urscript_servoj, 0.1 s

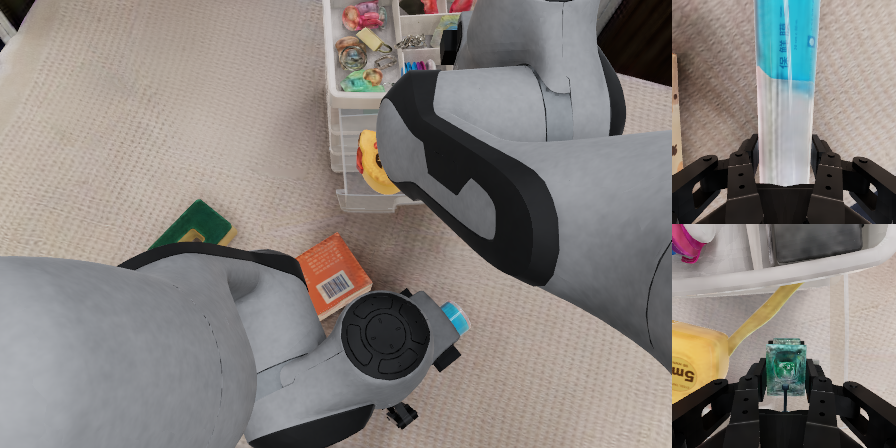R joints 28 2 -10 -136 1 137 -40, 475 -96 163, 0 0 -100, 21 -98 0, 31. L joints -7 3 -45 -163 2 166 -59, 209 -43 41, -2 -2 -100, -65 -76 3, 42. Camera 131 -15 843, 33 7 -94, 22 -98 0
servoj([0.4886, 0.0329, -0.1694, -2.3685, 0.0092, 2.3992, -0.6908]) # right
rq_move(161) # right
servoj([-0.1276, 0.0550, -0.7887, -2.8524, 0.0392, 2.8961, -1.0335]) # left
rq_move(129) # left

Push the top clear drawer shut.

servoj([0.4889, 0.0589, -0.1684, -2.3537, 0.0170, 2.4102, -0.7019]) # right
rq_move(120) # right
servoj([-0.1850, -0.0880, -0.8562, -2.8968, -0.2159, 2.8285, -0.7075]) # left
rq_move(249) # left
